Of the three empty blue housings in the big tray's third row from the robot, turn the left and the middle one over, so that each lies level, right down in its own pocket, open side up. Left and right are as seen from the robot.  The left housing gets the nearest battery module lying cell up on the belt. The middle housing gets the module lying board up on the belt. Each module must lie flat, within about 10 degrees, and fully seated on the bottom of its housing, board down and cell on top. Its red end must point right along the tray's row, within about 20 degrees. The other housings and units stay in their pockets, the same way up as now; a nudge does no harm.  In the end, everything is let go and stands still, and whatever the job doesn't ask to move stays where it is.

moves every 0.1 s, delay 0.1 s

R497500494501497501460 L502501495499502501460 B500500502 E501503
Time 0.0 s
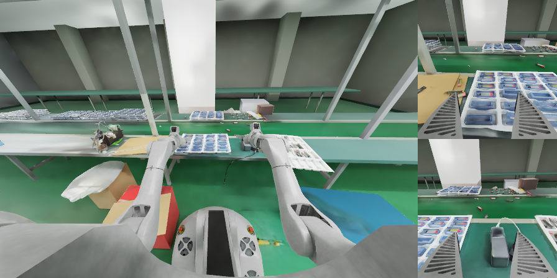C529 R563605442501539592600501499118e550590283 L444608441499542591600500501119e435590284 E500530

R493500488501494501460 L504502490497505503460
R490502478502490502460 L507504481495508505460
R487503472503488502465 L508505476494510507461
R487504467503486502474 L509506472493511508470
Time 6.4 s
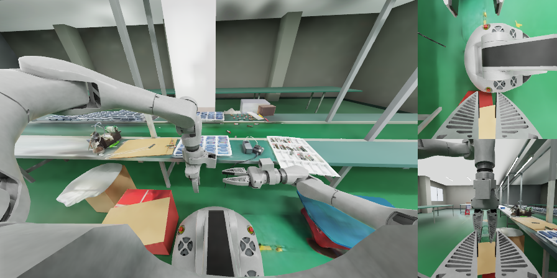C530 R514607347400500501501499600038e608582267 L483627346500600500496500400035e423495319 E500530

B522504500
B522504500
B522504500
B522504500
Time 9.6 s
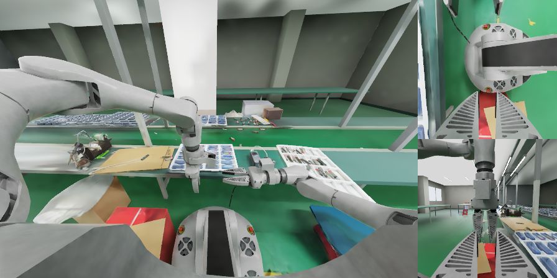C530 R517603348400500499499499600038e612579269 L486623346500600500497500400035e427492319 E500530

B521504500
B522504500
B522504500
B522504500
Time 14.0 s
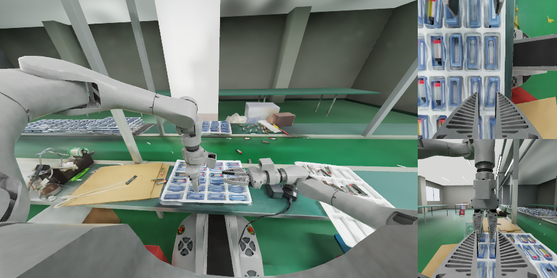C530 R514608348400500501501499600038e607583267 L482628346500600500496500400035e422496319 E500530

B522504500
B521504500
B521504500
B521504500
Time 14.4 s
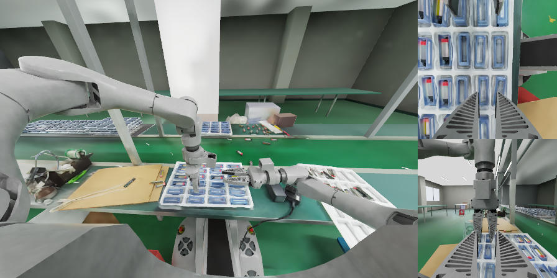C530 R512604345400500501501499600038e606579265 L481624344500600500496500400035e421492317 E500530

B522504500
B522504500
B522504500
B522504500
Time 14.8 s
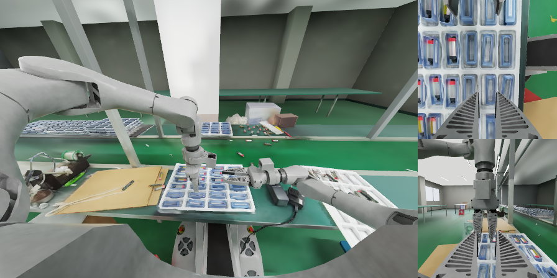C531 R514607349400500502502499600038e607583268 L483628348500600500495500400035e423496322 E500530

B522504500
B522504500
B522504500
B522504500
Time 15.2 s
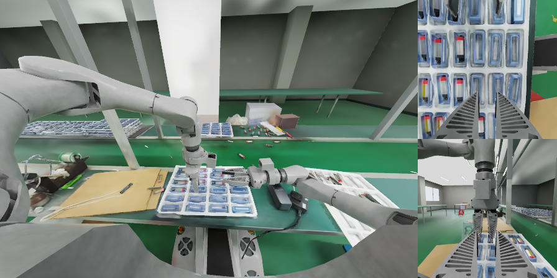C530 R512608350400500500500499600038e606584270 L481629348500600500497500400035e421497321 E500530

B516503500
B511503500
B507502500
hold
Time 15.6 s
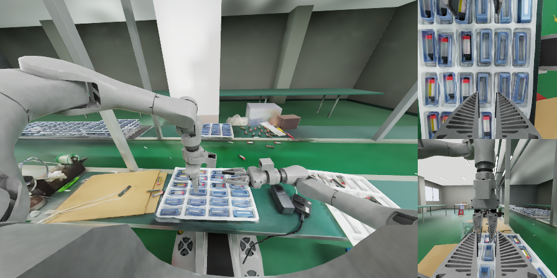C530 R513609350400500501501499600038e607584269 L482629348500600500496500400035e422497321 E500530

hold
hold
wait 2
L501503503500502500500
L501505507500503500500
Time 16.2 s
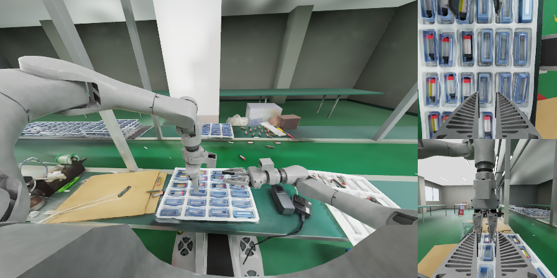C530 R514609349400500501501499600038e607584269 L482629348500600500496500400035e423497321 E500530

L501510508500503500500
L502514507500503500500e511499503
Re507493503 L502517503e510501504
Re508491504 L503514503
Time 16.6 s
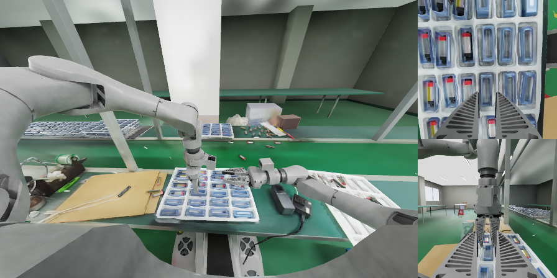C530 R513609349400500500500500600038e607584269 L482634351499600500492500400035e425498322 E500530

R503496504 L501514499
L501513498
L501509499
R500502498 L500506500
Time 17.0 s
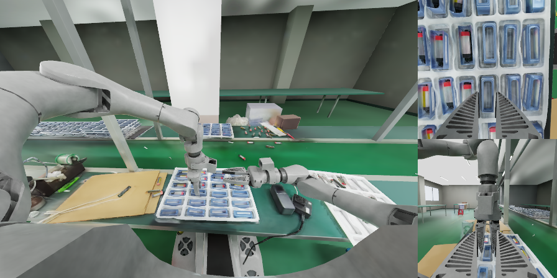C530 R514609350400500501501499600038e609583270 L483639351500600500492500400035e427500324 E500530

L500503501e503497500
Re505494503 L500502501e503496500
Re505495503 L500499501500500500465
R502498503 L500500501500500500465
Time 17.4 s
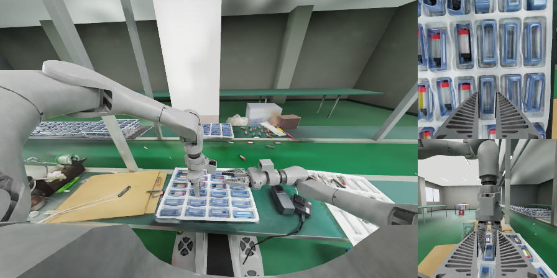C530 R513609349400500500500500600038e610582270 L483640351499600500491500400030e428500324 E500530

L500500499500500500476
L500500499500500500476
L500500499500500500476
L500492499
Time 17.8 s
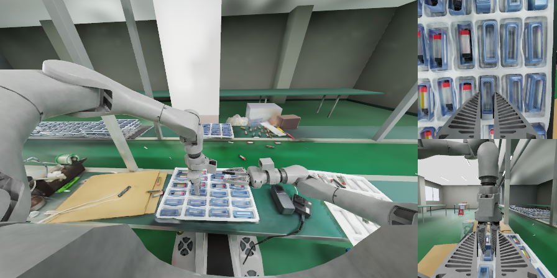C530 R514609349400500500500499600038e610581271 L483640351499600500491500400025e428499324 E500530

L500483499
L502477501500500495490
L504475501500499490490
L506480503500499485490
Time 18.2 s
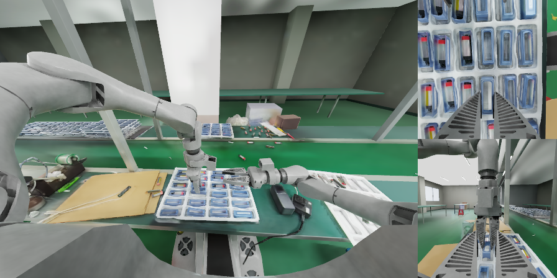C530 R514609349400500500500499600038e610581271 L484634350504600499491499400025e424496321 E500530

Re505494503 L507486503500499482490
Re506493504 L508489502500499481490
R501496503 L508489502500499481490
L508489502500499481490
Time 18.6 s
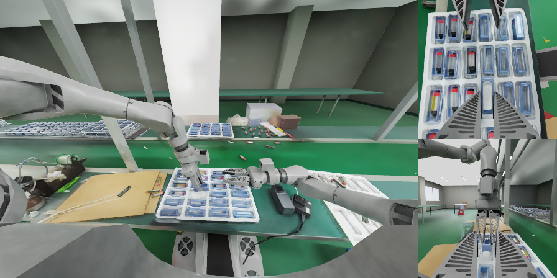C530 R514609350400500501501499600038e611580272 L487628350528596498492500400025e407498312 E500530

R499501499 L508490501499498481490
R500502498 L507491500499498481490
R500502499 L506492501500499481490
L506492501499499481490
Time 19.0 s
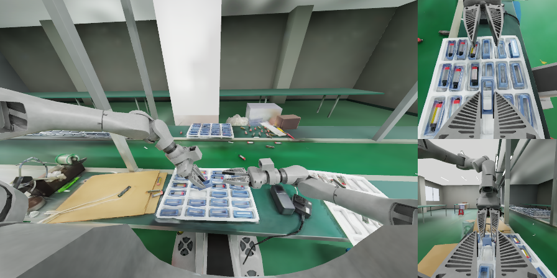C530 R514609349400500500500499600038e612579272 L492624350553585497493501400025e394505303 E500530

Re505493504 L506492500499498481490
Re505493504 L505493500499498482490
R502496504 L505494498499499482490
L506493499499499481490
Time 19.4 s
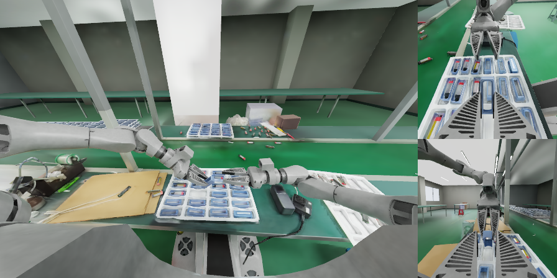C531 R515608346400500501501499600038e613578269 L496619347574567497494502400025e389513294 E500530

R499503497 L507492499499499481490
R499502498 L507493499499499481490
L507493498499499481490
L508494497499499482490
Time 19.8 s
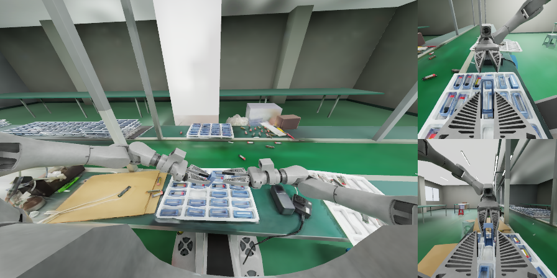C531 R515609346400500501501499600038e613578269 L499615347589545498496502400025e389522295 E500530

L508494496499500482490
Re504494504 L505498496499501489490
Re504493504 L505500496499500491490
R502496503 L506494499499500489490
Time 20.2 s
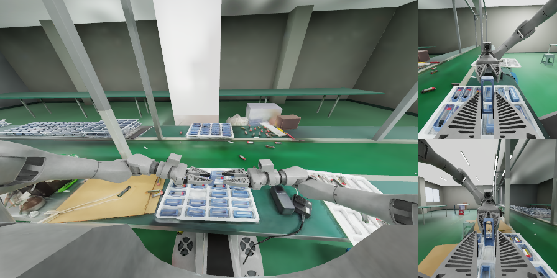C531 R514609346400500501501500600038e614577269 L501612347597525498497501400025e393533299 E500530

L506497497499500488490
R500502498 L504500497500500493490
R500502498 L504500496500500494490
L504495499500500491490
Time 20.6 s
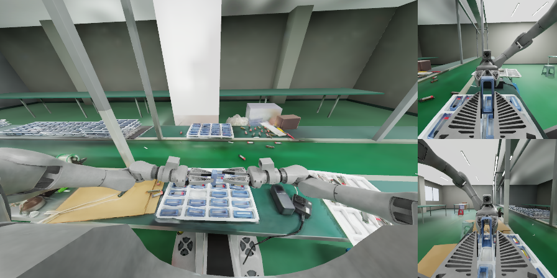C531 R515609346400500501501499600038e614576270 L503610347599512498498501400025e397541302 E500530

L504498498499500493490
L504501497499500495490
L503498499500500494490
Re503495503 L502499498500500496490
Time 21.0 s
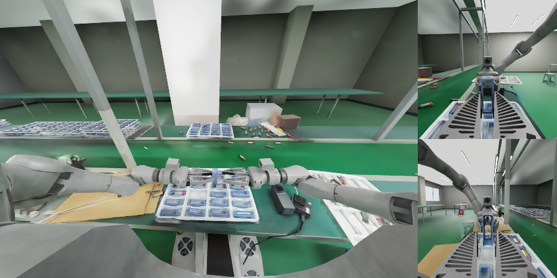C531 R515609346400500501501499600038e614576270 L504608347600502499499500400025e400546303 E500530

Re503495503 L501501498
R501497503
hold
R500502499
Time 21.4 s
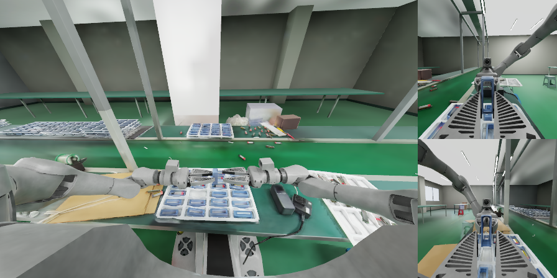C531 R515608346400500501501499600038e615575271 L504609346600500499499500400025e401548303 E500530

R500502499
hold
hold
hold
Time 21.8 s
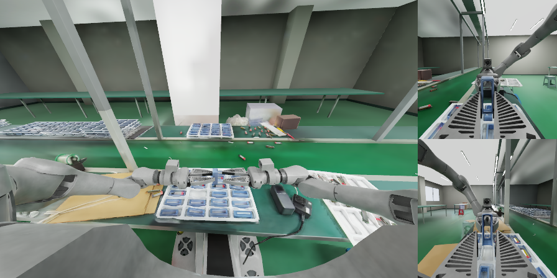C531 R515609346400500501501499600038e615575271 L504608346600500499499500400025e401548303 E500530

hold
R497499500500500499500
R494499501500499498500
R487500498
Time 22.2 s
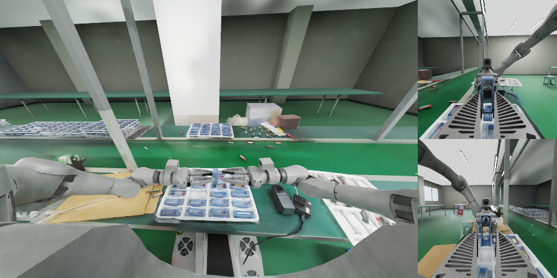C531 R514608347400500502502499600038e615574271 L504608346600500499499500400025e401548303 E500530

R483501498
R483502496
R486502497
R490502497
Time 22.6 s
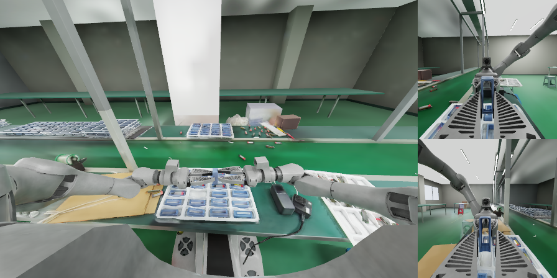C531 R509608347400501501501499600038e615574272 L504608346600500499499500400025e401548303 E500530

R493502497
R496502496
R497502496
R498503497499499499461
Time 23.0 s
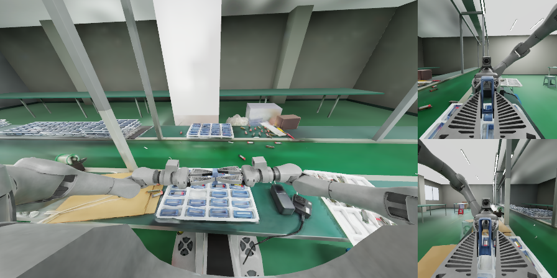C531 R507607347400501501501499600038e614575272 L504608346600500499499500400025e401548303 E500530

R499504497499499499461
R499503498500500499476 L501501498
R499503498500500499476 L501501498
R499503498500500499476
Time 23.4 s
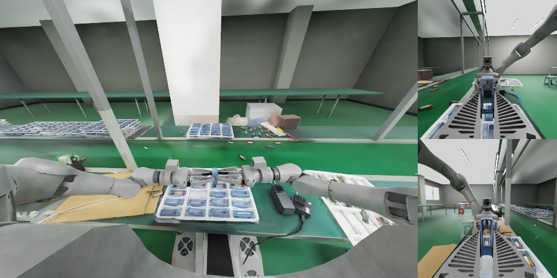C531 R507607347400501501501499600024e614574272 L504608347600500499499500400025e401548303 E500530

R500503499 L501500498500501501516
R500503499 L501500498500501501516
R500503498 L501500498500501500514
R499502498 L500502499
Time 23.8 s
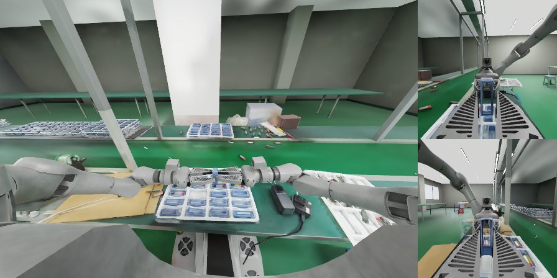C531 R507608347400502501501499600024e615574272 L504608346600500498498500400038e401548303 E500530

R499501498
hold
hold
R498502500499500497490 L491499502
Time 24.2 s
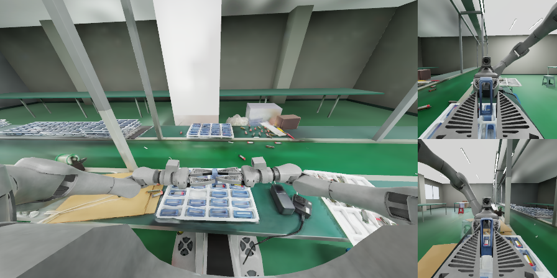C531 R507608347400502501501499600024e615574272 L504609346600500498498500400039e401548303 E500530

R497503500499500494490 L483499501
R495502501500500490490 L472501501500499503500
R494502502501500488490 L465501500500499505500
R496499502501500492490 L474501500500500504500
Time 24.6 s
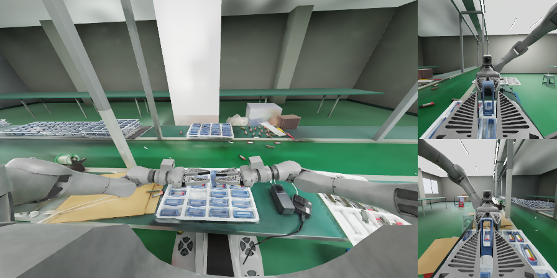C531 R504611346401512501501500600024e618570272 L497608347600502499499500400039e398546301 E500530

R495500502501500491490 L474501499500500508500
R493504501500500486490 L467501500500500513500
R494501502500500488490 L469498502501500511500
R494501502501500488490 L468497503501499512500
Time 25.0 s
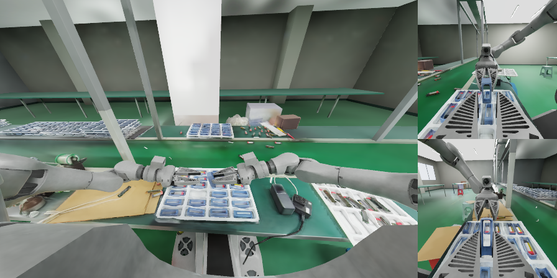C531 R502613346404528501501501600024e621564273 L485609346599514498498500400039e392538296 E500530

R492504502501500485490 L465500499500500515500
R493501502501500488490 L471496504500499511500
R494499503501500489490 L470496503500499511500
R492502503501501486490 L465500498500500515500
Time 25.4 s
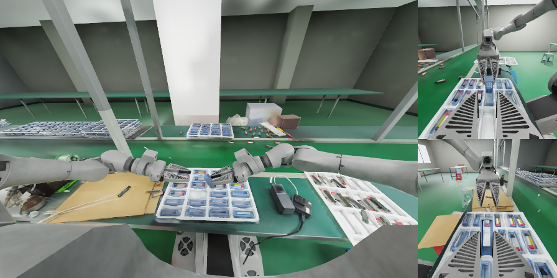C531 R499615346411545500501501600024e623560276 L474608347595531498498500400039e386528289 E500530

R492500503501500488490 L471498501501500512500
R492498503501500488490 L471496502501500511500
R491500504501500486490 L466499500500500514500
R491498503501499489490 L472497501500499511500
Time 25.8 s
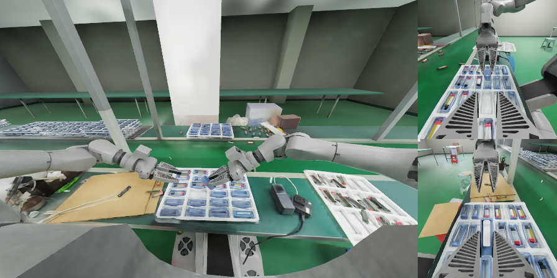C531 R497618346421561501502502600024e621557283 L461609346588548498498500400039e382520281 E500530

R490499503501500488490 L474497501501500510500
R489504502501500483490 L472499500500500512500
R486503500501499481490 L477498501500500510500
R485500500501499482490 L482487510504500507500
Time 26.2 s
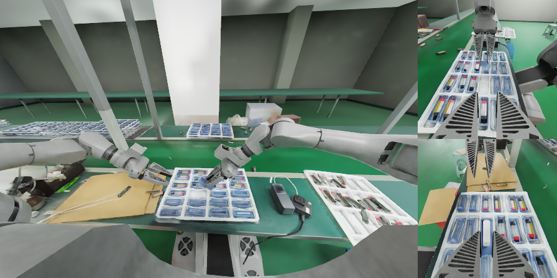C531 R494621347436577501503501600024e612555296 L451611345579561497499497400039e380516276 E500530

R485501499500499482490 L491492507503500504500
R485502500500500482490 L496492508
R484501500500500482490 L498499502
R485503498500499481490 L499502499
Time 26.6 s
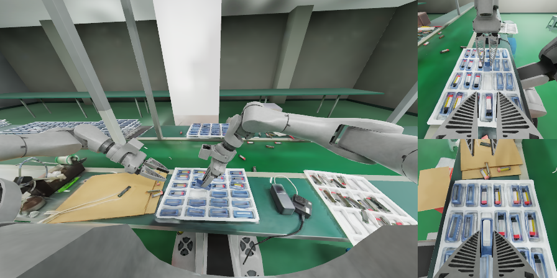C531 R490624347459591501504501600024e593550313 L448608347577564499499500400039e380512275 E500530

R485503499500499481490e437448532 L499502499
R484497506502500482490 L499502499e503494506
R482493512503500484490 L499502499e503492508
R485498506502499485490 L500490509
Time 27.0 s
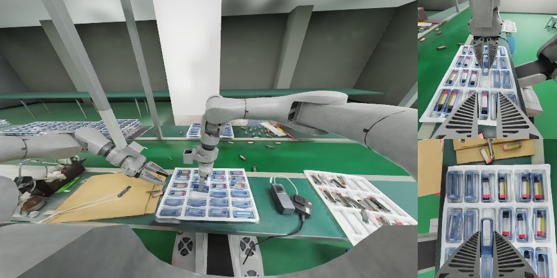C531 R486628346485599499505502600024e569536324 L447610345576565498499498400039e380511275 E500530

R489497502501499491490 L500496503
R492499500501499496490e478481498
R497504500e489484499 Le504491508
R493501503501500500490 Le505490509
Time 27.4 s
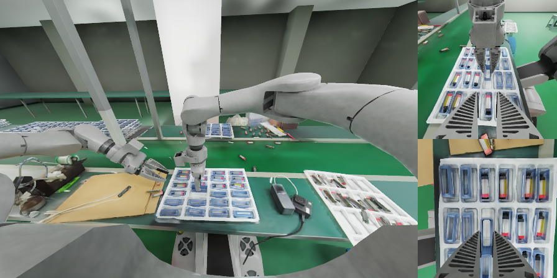C531 R484630346498600500504500600024e553527324 L448609346576565498499499400039e381510276 E500530

R494502502 L499493507
R495505499500500499490
R495506499e489487498 L499503498
R496504498e492482498 L499503498e504494507
